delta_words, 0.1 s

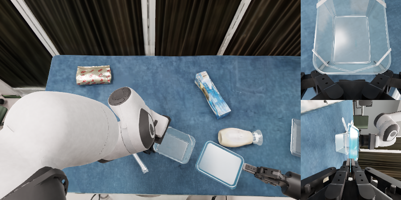R 310 745 73, -90 17 40, -16 -99 7, 2. L 18 838 191, 34 93 -16, -41 0 -91, 85. Camera 855, -2 92 39, 100 2 0

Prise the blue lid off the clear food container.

R right 7 up 2 cw 1 close 2 L left 26 up 24 away 10 tipaway 1 tipleft 2 open 1
